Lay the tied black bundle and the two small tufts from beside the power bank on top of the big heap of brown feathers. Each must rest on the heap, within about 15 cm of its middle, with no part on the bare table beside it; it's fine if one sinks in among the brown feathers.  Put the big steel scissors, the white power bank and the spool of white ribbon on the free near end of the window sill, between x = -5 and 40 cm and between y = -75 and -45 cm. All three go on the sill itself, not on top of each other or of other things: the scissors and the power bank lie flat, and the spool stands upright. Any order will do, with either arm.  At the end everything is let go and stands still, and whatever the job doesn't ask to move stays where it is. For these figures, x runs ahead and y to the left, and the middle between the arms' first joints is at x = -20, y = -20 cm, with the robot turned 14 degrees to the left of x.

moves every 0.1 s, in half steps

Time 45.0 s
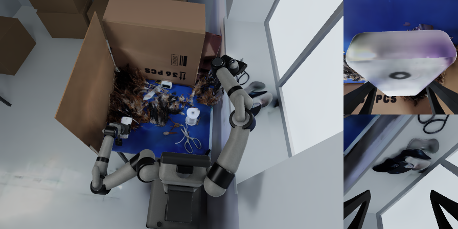C562 R589722417538592509567465565090e568674329 L422817387506587550401498514071e415763285

L555486525497508499490e503512531
L570478534502510499490
L540478527
L542480523502504499490
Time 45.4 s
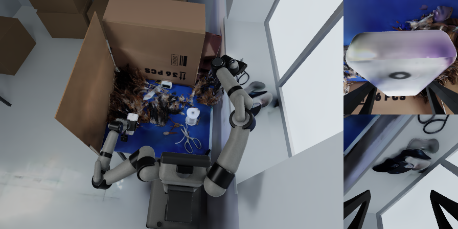C562 R589722417538592509567465565090e568674329 L432814393507586550402497518071e415764291

L556486522499506498490
L574480530500510496490e489482547
L545482524501506497490e486478534
L540478527503506501490
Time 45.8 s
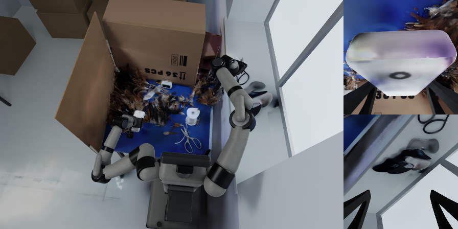C562 R589722417538592509567465565090e568674329 L443811397510587549403499523071e414762298

L554482528501508502490
L573478528499510498490
L543478525502506499490
L541474524503508501490
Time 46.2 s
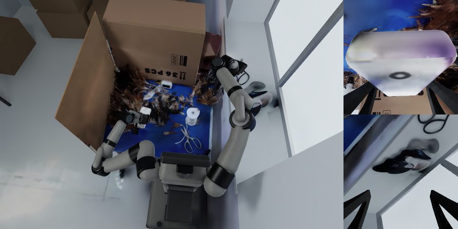C562 R589722417538592509567465565090e568674329 L454807402513587548404498528071e413759307

L558482518500510500490
L570480518499512498490
L544478518502506499490e502482534
L544478515502508499490e503484531
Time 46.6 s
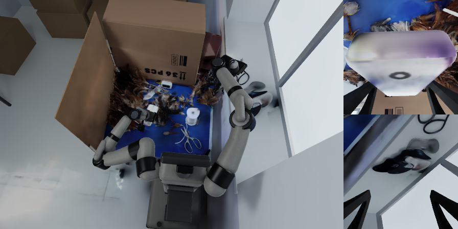C562 R589722417538592509567465565090e568674329 L466804405517587547407498536071e414756315

L556484508500512500490
L569482505499516498490
L543482509502508499490
L544482506502510499490
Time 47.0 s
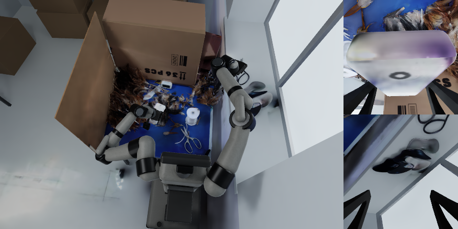C562 R589722417538592509567465565090e568674329 L476800406521586546410498544071e417755321

L557486493500516500490
L576484486499520498490e516488537
L551486495500512500490e508480528
L546480498503512501490
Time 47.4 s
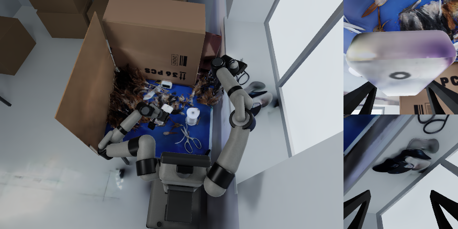C562 R589722417538592509567465565090e568674329 L488798403526587542416499554071e419754327

L555482487502516499490
L572486472499522498490
L551492480499516498490e508484521
L549486480502516499490e505476520
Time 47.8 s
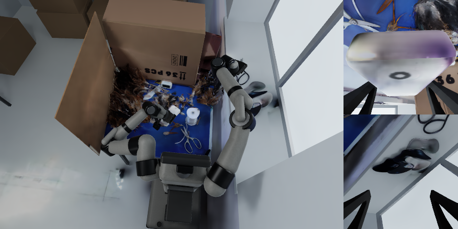C562 R589722417538592509567465565090e568674329 L500796399531587538423499564071e422754332

L553484475502518499490
L564484466500522500490
L551490471499518498490
L549488472499518498490e510480520
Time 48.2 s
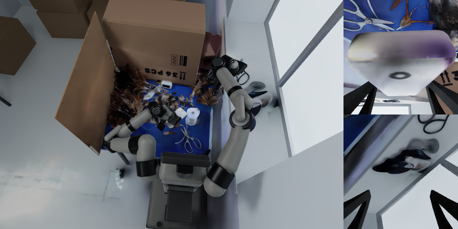C562 R589722417538592509567465565090e568674329 L509793394535587535432498573071e425752336

L553490468500520500490e511472526
L565486458499524498490
L545488477501514497490
L548488471499516498490
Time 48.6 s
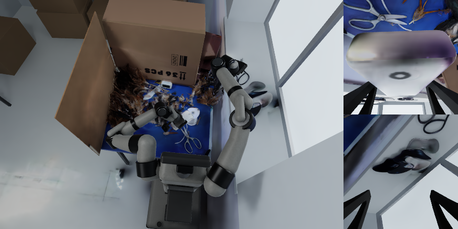C562 R589722417538592509567465565090e568674329 L519791388540587530442498581071e429749340

L555492459497522499490e521478527
L568490454499526498490e527474533
L544488476501516497490
L543486483502514499490
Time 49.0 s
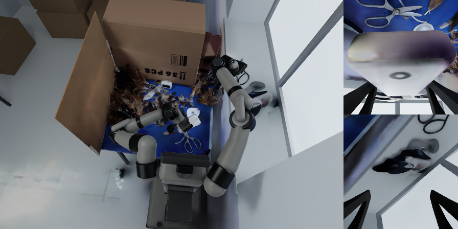C562 R589722417538592509567465565090e568674329 L529789381544587524454498589071e433746345

L554494465498520501490e534482529
L567490452497524499490e541476533
L548488471498516497490
L547488478501514497490
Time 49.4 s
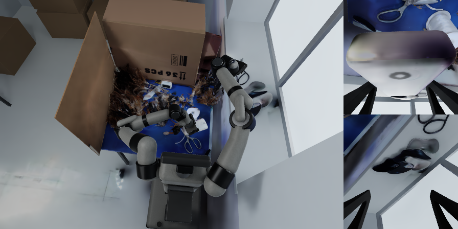C562 R589722417538592509567465565090e568674329 L539786375547587518467498594071e440743350

L554496465498518501490e539482525
L565494449497522499490e549476531
L548488468499514498490
L547490474499512498490
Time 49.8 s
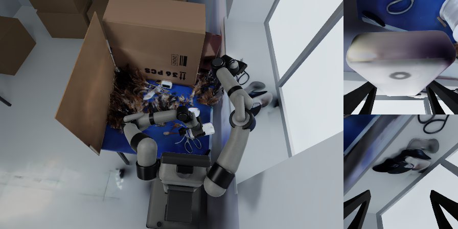C562 R589722417538592509567465565090e568674329 L549785368548587513478498597071e448740355

L551498461497516499490
L564498447497520499490e556484522
L544496461497514499490e538474516
L543494471500510500490
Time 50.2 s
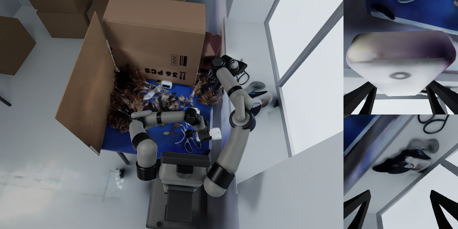C562 R589722417538592509567465565090e568674329 L559784361549587508488498599071e457738358

L554496462497510499490
L564498444497516499490
L543496455497512499490
L541498463498510501490e542484507
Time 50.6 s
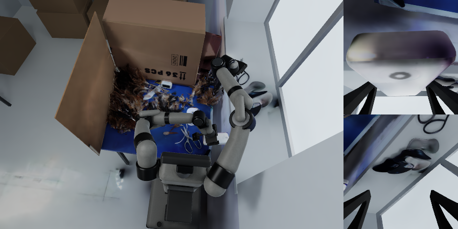C562 R589722417538592509567465565090e568674329 L569783354550587503496498600071e466737360

L549504461498508501490e552482508
L562500448499510498490
L546496456497510499490
L545498463499506498490
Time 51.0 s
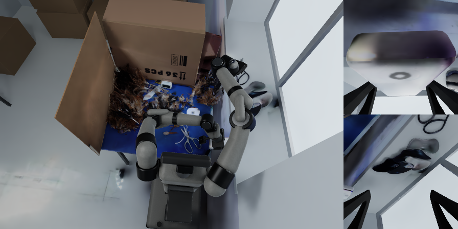C562 R589722417538592509567465565090e568674329 L578782347550587501502498600071e476735361

L549504458498504501490
L559504443497508499490
L543496452496508498490
L544498461
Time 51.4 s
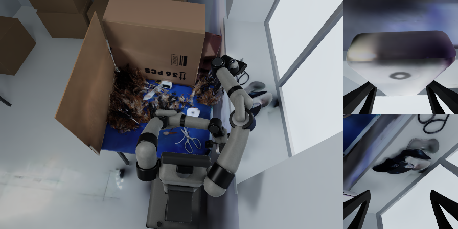C562 R589722417538592509567465565090e568674329 L587782339550587499506498600071e486735360

L549506458498502501490
L560504445
L544498450496504498490
L544498457496504498490
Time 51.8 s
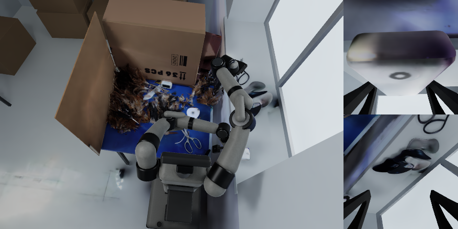C562 R589722417538592509567465565090e568674329 L596783331549587498508498600071e497733358

L550506455
L559504443497504499490
L541496449496506498490
L543498455
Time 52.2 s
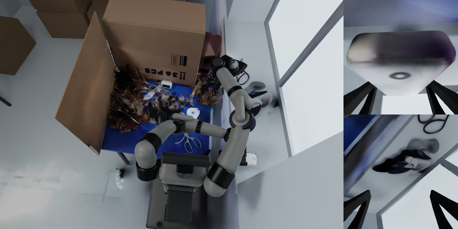C562 R589722417538592509567465565090e568674329 L605784324549587497510498599071e506732354

L547510455496502500490
L550508451
L537498456
L529506471
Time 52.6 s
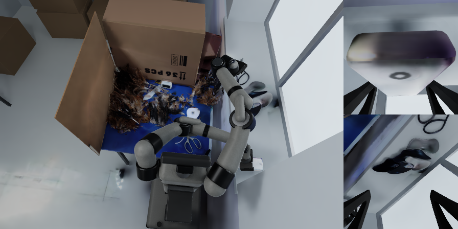C562 R589722417538592509567465565090e568674329 L613785317549587496511498599071e514731349

L521522480497502499490
L518526487
L516512488
L515506486
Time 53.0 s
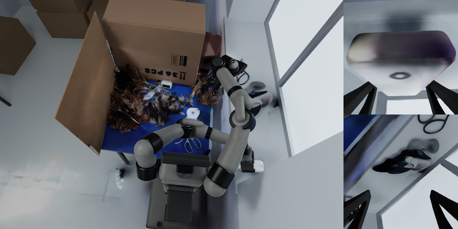C562 R589722417538592509567465565090e568674329 L616789316548587496512498599071e517730347

L510512489e507490493
L509516492e507490493
L507514496
L506512491
